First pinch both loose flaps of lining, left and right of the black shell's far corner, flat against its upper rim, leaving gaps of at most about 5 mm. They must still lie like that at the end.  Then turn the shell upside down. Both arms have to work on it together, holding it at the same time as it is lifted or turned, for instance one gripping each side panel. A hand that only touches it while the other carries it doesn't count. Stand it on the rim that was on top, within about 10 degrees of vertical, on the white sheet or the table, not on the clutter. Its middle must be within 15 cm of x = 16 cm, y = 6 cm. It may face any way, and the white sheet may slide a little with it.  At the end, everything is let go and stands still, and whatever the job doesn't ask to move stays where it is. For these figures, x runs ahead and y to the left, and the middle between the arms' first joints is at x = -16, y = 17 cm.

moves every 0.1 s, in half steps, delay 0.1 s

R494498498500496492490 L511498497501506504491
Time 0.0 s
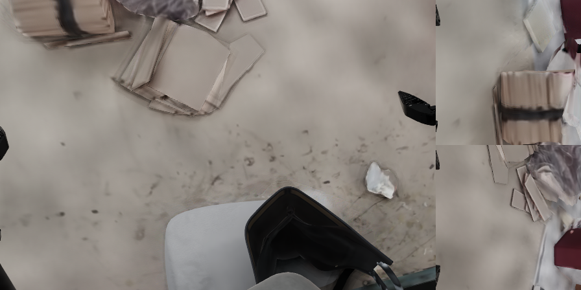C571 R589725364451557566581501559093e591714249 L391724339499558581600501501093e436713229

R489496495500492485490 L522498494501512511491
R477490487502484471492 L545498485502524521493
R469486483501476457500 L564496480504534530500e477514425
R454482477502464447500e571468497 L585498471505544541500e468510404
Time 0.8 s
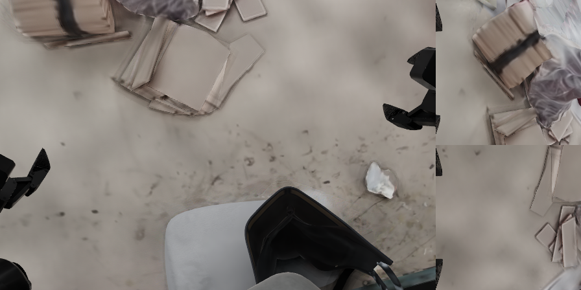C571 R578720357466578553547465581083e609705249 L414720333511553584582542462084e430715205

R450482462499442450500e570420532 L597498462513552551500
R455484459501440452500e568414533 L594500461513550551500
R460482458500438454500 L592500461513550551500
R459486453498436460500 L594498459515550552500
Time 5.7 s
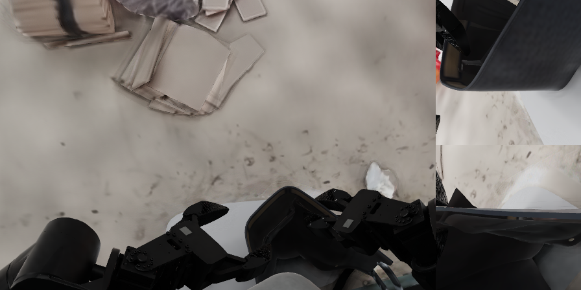C571 R539728301459585532438500421027e635673253 L514713291560568541429522567084e408692235

R515500490499502498506 L529542516
R524500482e514488471 L535554516
R531500477499502498500e513494460 L537558516
R536500475497504497500 L530550512
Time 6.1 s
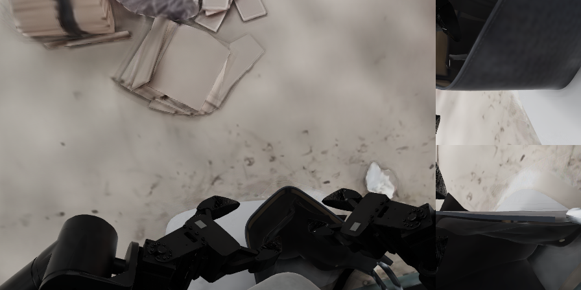C571 R543728299460586532437500422038e636672249 L519722295560568542429522567084e413696235

R534498476496506499500 L523538508
R532498480499506498490 L511518505500500500479
R528498481499504498490e507496460 L501506502500500500479
R521498483498502499480e508490469 L496500507500500500464
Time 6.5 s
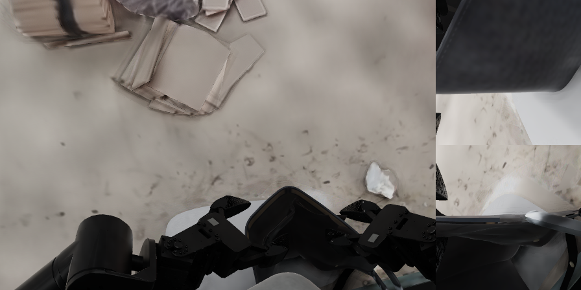C571 R550728295463587532435500424033e637674241 L523728297560568541429522567075e416699235

R520500487499502498485 L492500508500500500474
R513500491501502498474 L489500511502500501463
R506500493500500500481 L487500511502498501474
R504500495500500500490e508482492 L489500511500498500461
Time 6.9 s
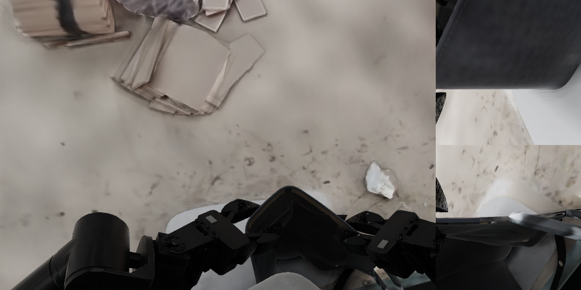C571 R553728293464588532433500425008e638673237 L522728298561568541429522567034e416699235

R501500496500500500494e512474495 L491500510500500500472
R501500496500498500494 L495498505500500500485
R501500496498498499494 L497498503500500500487
L497498503502498501487
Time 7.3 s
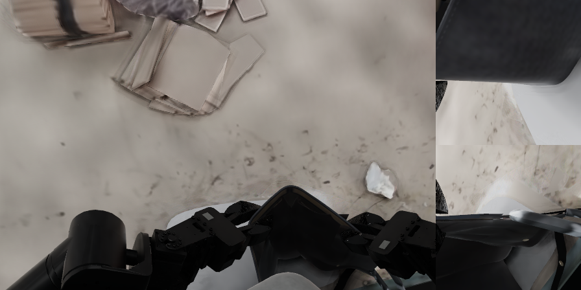C571 R554728293464588532433500425006e639671235 L521729299561568541429523567015e415698236

L496498505502498501487
L495500505
L496498505
L496498505
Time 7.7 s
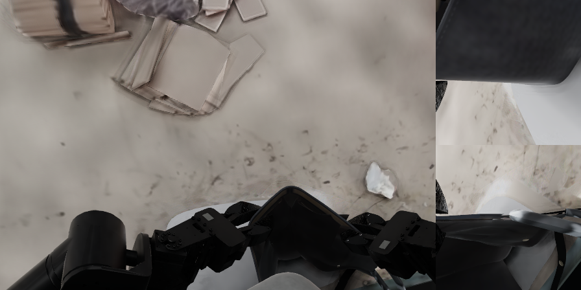C571 R554728293464588532434500425006e639670236 L521728299561568541430523567015e415698236

L496500505
L496500505
L496500505
L497500503
L497500503
L497500503
R498492501498500501494 L494488507498500501490
R495482503495500503494 L492478508495500503490
R488470515490498508494 L485460519490498508490
R481462524482498512494 L478450527484496514490
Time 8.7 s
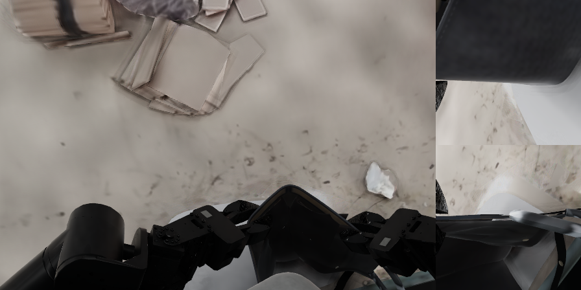C571 R552726292462588528434496425006e640667239 L520726299560571538429524566015e415695239

R475468539477498516494 L470452542476496518490
R470482542469498521494 L467462545471498521490
R468492541468500520494 L466472547468498525490
R469498539466498520494 L466478547466498524490
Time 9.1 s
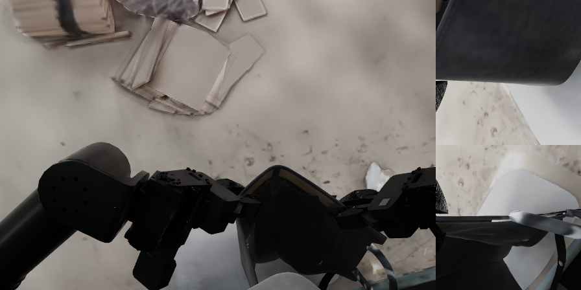C571 R547720298451586513437475426007e640656250 L514718304551582527425527561015e417684254

R473500536466498520494 L471480544467500522490
R476498533468500518494 L476480543467500522490
R483498524474500513494 L482482535472500519490
R488496520478500511494 L486482527479500517490
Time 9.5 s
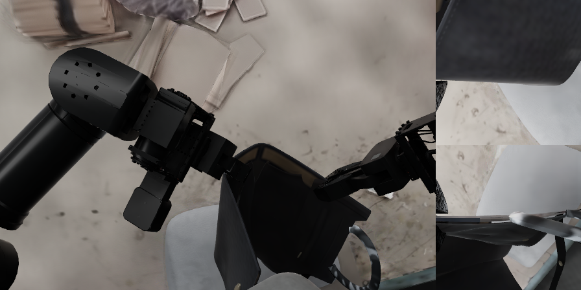C571 R540719306438578492444449435007e635635265 L508712313537593505420528553015e426662269

R492496512486500506494e479486530 L491488518487500511524e547434525
R498500508491500504494 L494492513492500508524e533452515
L491484502495502505521
R498496508 L498474493496502501509
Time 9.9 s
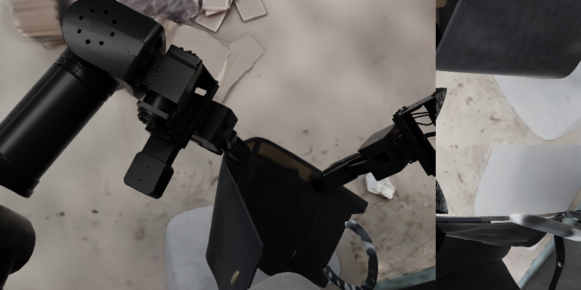C571 R538718308434573482447438442007e630630272 L505709318528596496417527550033e435648275

R495494509 L489450487
R494492509499502502494 L480430482
R491490512494502507494 L469412471495496486500
R491488512489500509494 L462402456491490473500
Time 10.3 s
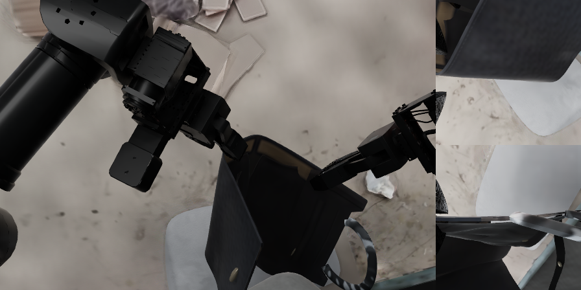C571 R538717309433571481448436443007e629629273 L502697316530595495417529549038e431640273

R491486518487502509494 L456402442485480455500
R488484520483502510494 L459406431482474443500
R486482519480502513494 L460420425480474438500
R490484520480502513494 L467432425480474438500
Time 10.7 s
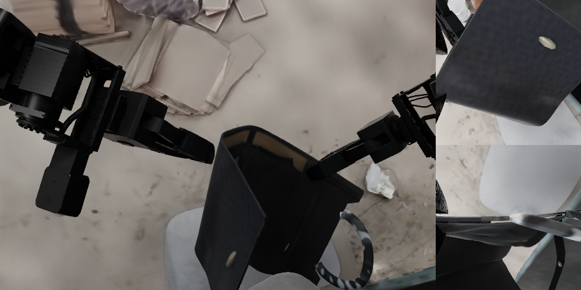C571 R535714311427563474453426452007e624627278 L493676306561579494426559531038e407639258

R493484519482504512494 L471446426479474440508
R491482518482504512494 L472454428480474438508
R491480516480504513494 L475464431480474438512
R491480516480504513494 L476474435479474440509
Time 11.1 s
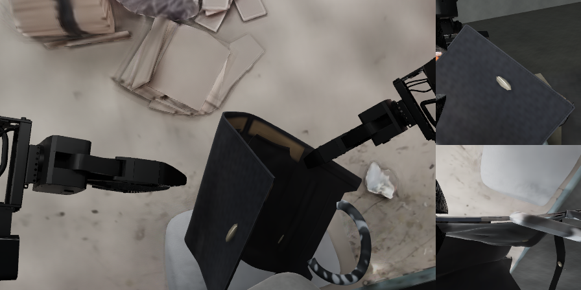C571 R533710315421552468460416464007e618627284 L487664294589545502455589509046e389649232

R494482515482504512494 L480482438477474440511
R492482512482506512494 L483488441477474440508
R492480512482506514494 L486500446477474440510
R495480511484504514494 L488508451477474440507
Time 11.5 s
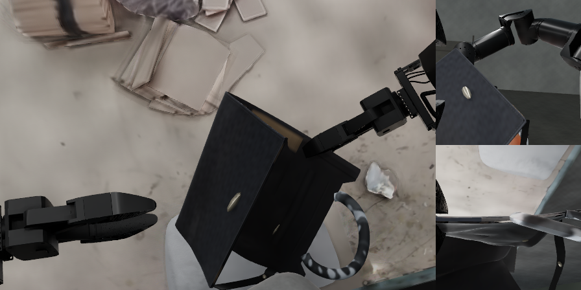C571 R532706317416539464467408477007e614629289 L482660284598504519497600492058e382652205

R495482511484504512494 L492522461476474437506
R497482510485504510494 L496530468476474437500
R495482509487504511494 L505554483474476437500
R496484507487504511494 L512570495476476437500
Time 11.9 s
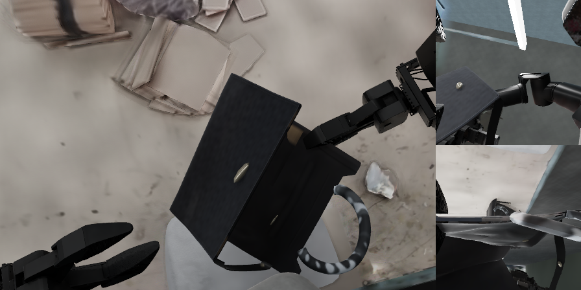C571 R531702319412528462475404489007e611631292 L479664279586467540542590484064e383652194

R496490505490504508494 L522582512479480447500
R497494503495502505494 L525584523481486457500
R498494501 L518562524487492474500
R498496501 L515542514492496483500e521560514
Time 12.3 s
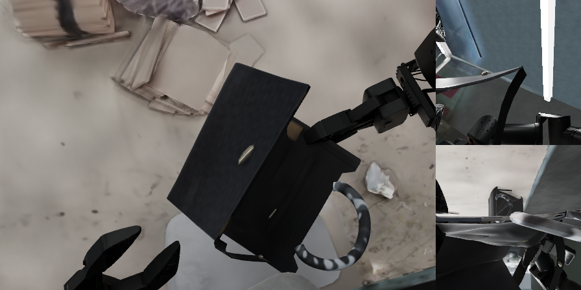C571 R531700319410521463479402495007e609633293 L482679282565448555569570483065e385668203

L504518509496496491500e515534500
R499496502 L499504502496498493500
hold
hold
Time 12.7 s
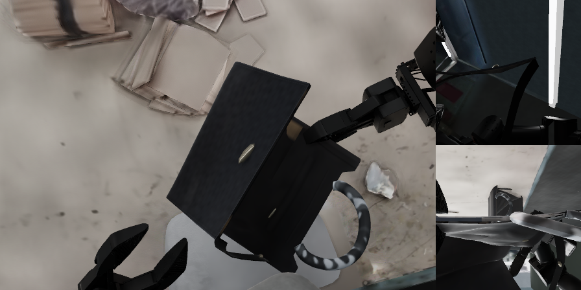C571 R531700320410521463479402495007e609633293 L483683284562447557572567484065e388674204

hold
hold
hold
hold
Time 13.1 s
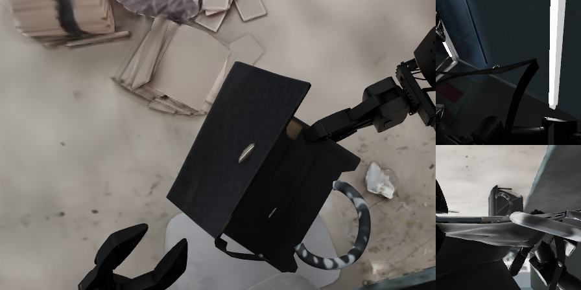C571 R531700320410521463479402495007e609633293 L483683283562446557573566483065e388674204

hold
hold
L505496505
L508492508
L516484517496500499500
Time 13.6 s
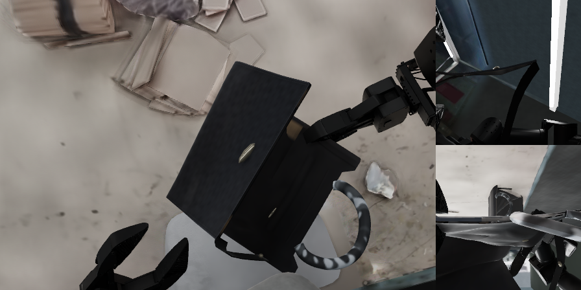C571 R531700320410521463479402495007e609633293 L484683284561446558574565482065e388675204

L522476525495500496500
L533466530495502495491
L538462535495502495491
L535464532499502498477
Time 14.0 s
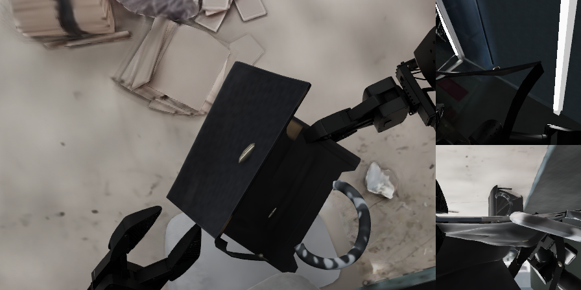C571 R531700320410521463479402495007e609633293 L489678289560447561576562479061e389677207

L530468527502500501481
L519478520502500501460
L513484512500500500460
L506494508500500500467
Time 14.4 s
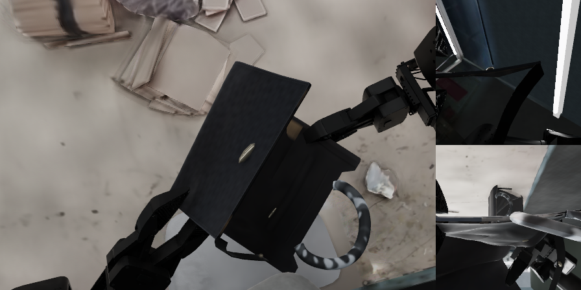C571 R531700320410521463479402495007e609633293 L494673294560447561576561478025e390679211

L502496501502500501485
L498498501502500501495
L498498501502500501495
L498498501502500501495
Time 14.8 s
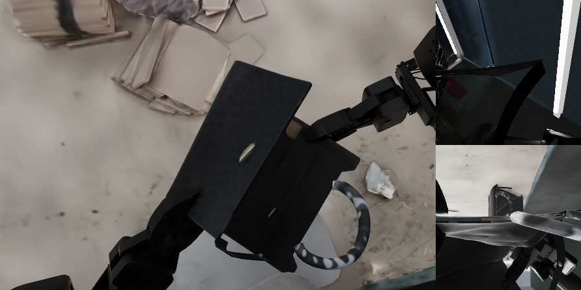C571 R531699320410521463480402495007e609633293 L495673295560447560576561478007e390679211

hold
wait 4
R500498500497502503494 L500486508497500503495
R499494502492504506494 L502474515492502506495
R496482505484506514494 L505448528484504514495
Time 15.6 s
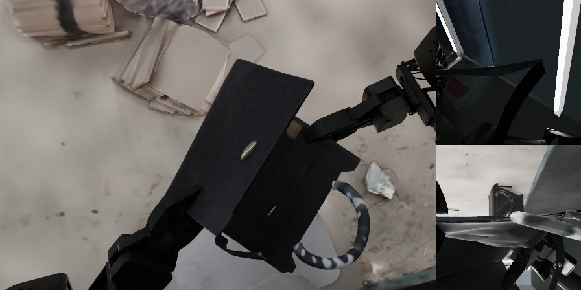C571 R531699320409519463481402497007e609633293 L495671296561449561575562476007e389677211

R496474507478508519494 L508430538480508519495
R490464506472510528494 L514408547476510527495
R486458505466512532494 L520396555470512533495
R480456499465514536494e514554495 L525394554472514536495
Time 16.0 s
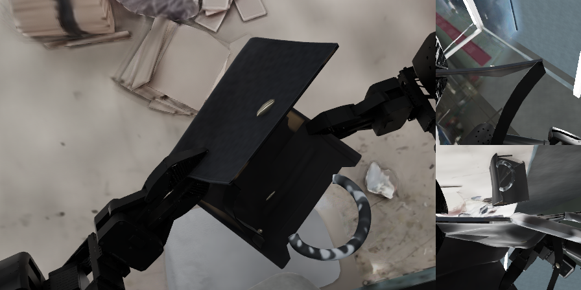C571 R530693321405499468496401515007e608638294 L498657306571472564563566459007e385665212

R476456498467516537494e522558487 L527398551475516537495
R473454493468516541494 L530406548477516537495
R470454490468514541494 L531410546475516537495
R465458482468514541494 L534422542475514537495e544440626
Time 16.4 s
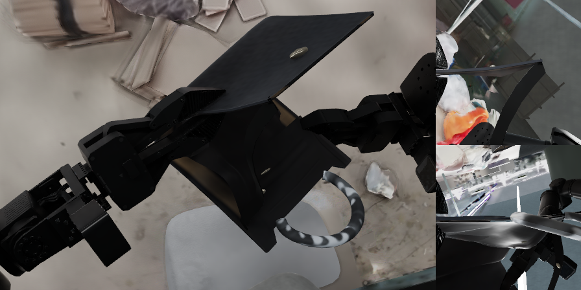C571 R525686320407469482524410536006e611648293 L503640317581507558539568438007e386652225

R464460480470514542494e513556483 L535430539475514539495e561428627
R461464475469514543494e512566480 L537444533473516538495
R461464477471516544494 L538450529475516537495
R459468474472514542494 L536466527477514537495
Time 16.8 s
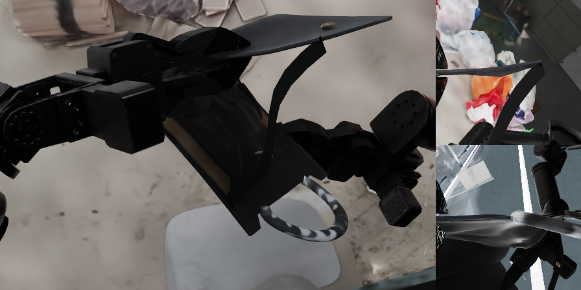C571 R517678316419441501552430548006e612658291 L509628324580541544512561422007e398636248

R458470472472512540494 L533474522477514537495
R464478473478510533494e484562489 L527486516481510530495
R471484478482506526494e488562482 L522492510485506525495
R483492485489504516531 L514498508491504516495
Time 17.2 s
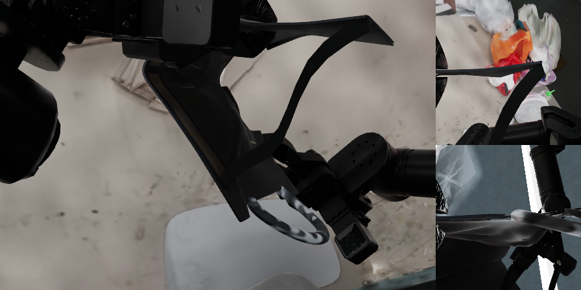C571 R510672312438424518572454552006e608668290 L515624327570565529491548413007e413619258

R490496491493502511531 L509498506495502509495
R504510495493502504525 L501500504
R512522493490502499510e521530470 L501504498
R532546490475506493500e545532448 L501504498
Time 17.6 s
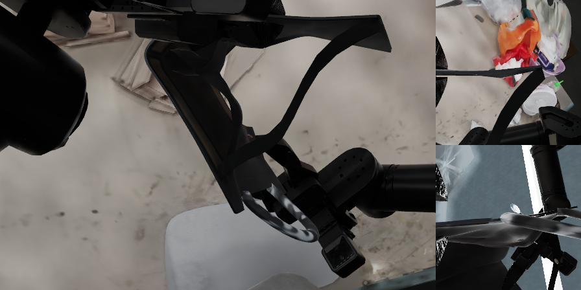C571 R509673310442422523575461553035e608674287 L517623328567570526487545412006e419614260

R548560490461510491500 L501504498
R554562486447510488500 L500516494497500503495
R554558484440512486500 L497528489494500507495
R564552484438512485500e579468422 L496558484490500514495
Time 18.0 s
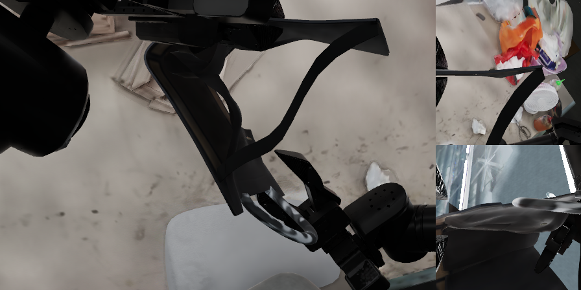C571 R518684308439437549576472558036e620675276 L516625327566571525487544411006e419614260

R570546486435512486500e578450418 L496580484487498517495
R593546492437514487500 L498610485486498521495e509530521
R606546490439512487500 L497630487484498521495e512542526
R623548498452510487500 L502640484482498520495
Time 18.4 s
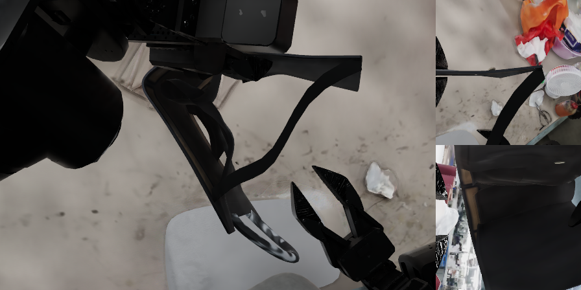C571 R534694307440473575579491560036e635663260 L515643325556580520484535408006e420617262

R631546500461508489500 L499638489484498521495
R619544506479506492500 L498640491485498519495
R603536503493504496500 L498642491487498517495e515558527
R569530504 L498640491488498515495e516566525
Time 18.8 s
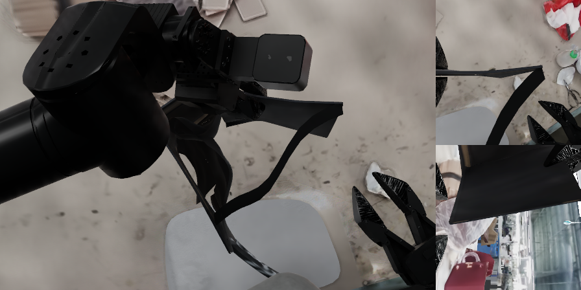C571 R556701307442493581581500558036e642649246 L515667324546588513482524405006e423623266

R545524502 L502640486486500513495
R518510501 L500640492491500510495
R506506500 L500642492492500506495
L499636489495500505495
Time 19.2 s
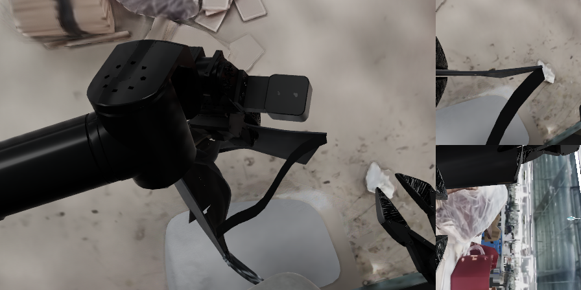C571 R566705307442494581582499558036e642648246 L514698323537593508481516403006e426637271

L499630489
L501604490e501574498
L501584490e501564496
L505558491
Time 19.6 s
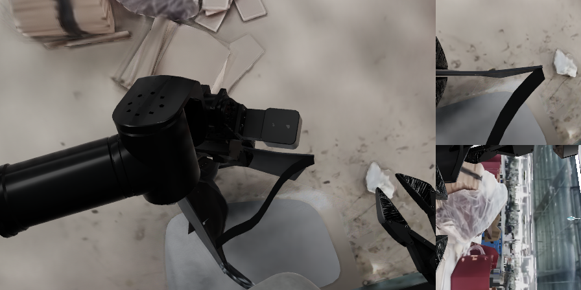C571 R566705307442494581582499558036e642648246 L514719323535593508481515403006e426650271

L501542496
L501528498
L501520496
L501510498
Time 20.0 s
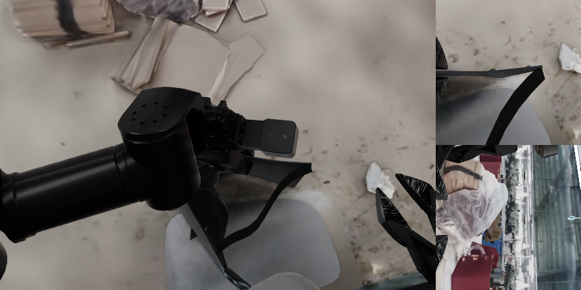C571 R566705307442494582582500558036e642648246 L514728322535593506481514403006e426656271

L501504498
hold
hold
L500500500500500500532
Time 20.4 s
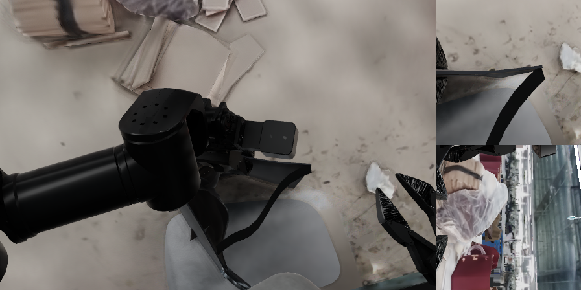C571 R567705307442494582582500558036e642648246 L514729322535593506481514403006e426656271

L498496501500500500532
L494490500500500500535
L492484500500500500519
L485468496500500500509
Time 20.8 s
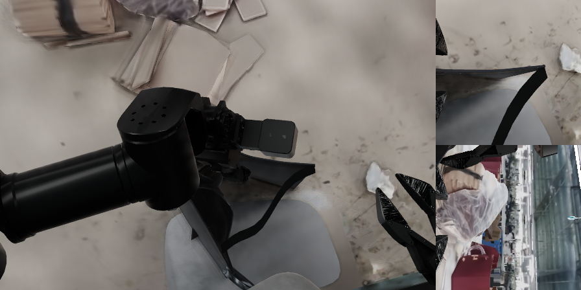C571 R567705307442494582582500558036e642648246 L514728323536593507481514403040e425655270

L477456494
L464440494
L455434492
L455440492
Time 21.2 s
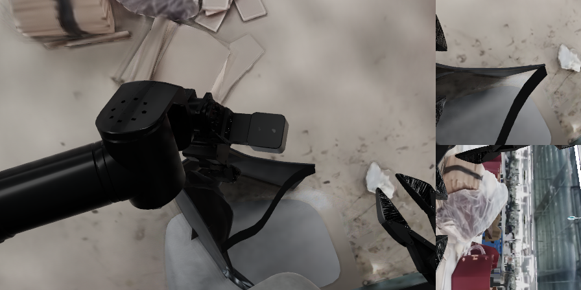C571 R567705307442494582582500558036e642648246 L509718321536593506481514403046e421650269

L457452490
L469470492
L478482496
L491492495
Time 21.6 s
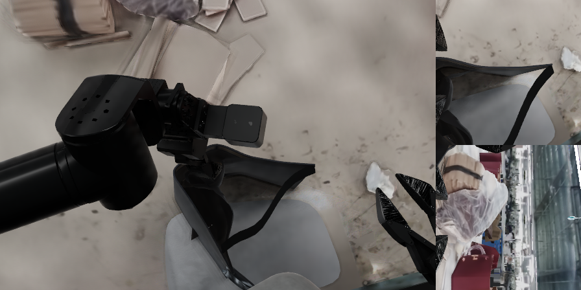C571 R567705307442494582582500558036e642648246 L502710320535593507481515403046e415646265

L497498497
L499500496e500510500
L499500496
L501502496
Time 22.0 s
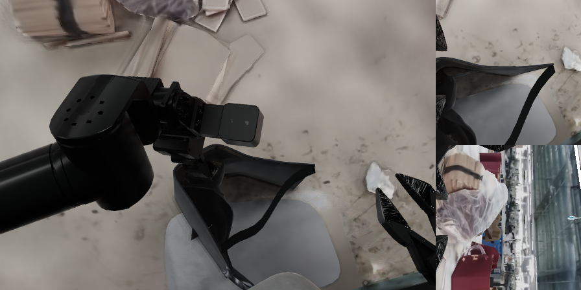C571 R567705307442494582582500558036e642648246 L500708320535593507481515403046e414646265

hold
hold
hold
hold
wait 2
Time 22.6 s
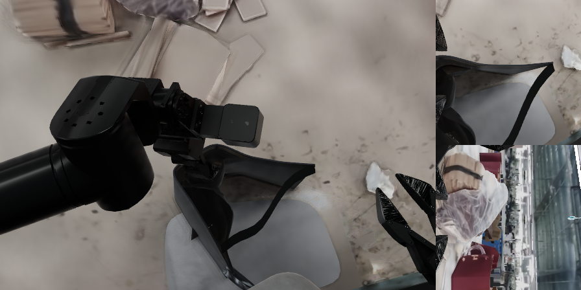C571 R567705307442494582582500558036e642648246 L501709320536593507481514403046e414646265

hold
hold
hold
hold
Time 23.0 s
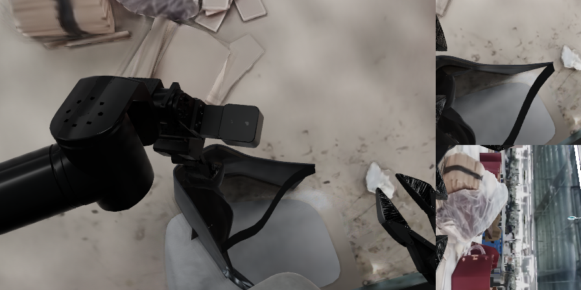C571 R567705307442494582582500558036e642648246 L501709320536593507481514403046e414646265

hold
hold
hold
hold
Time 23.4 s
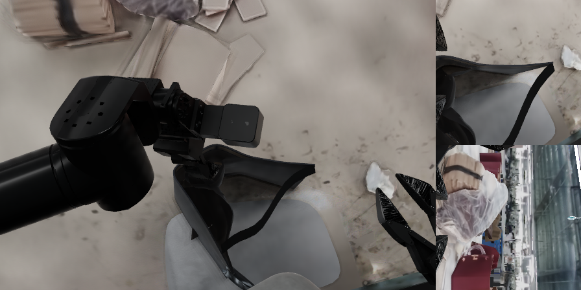C571 R567705307442494582582500558036e642648246 L501709320536593507481514403046e414646265

done
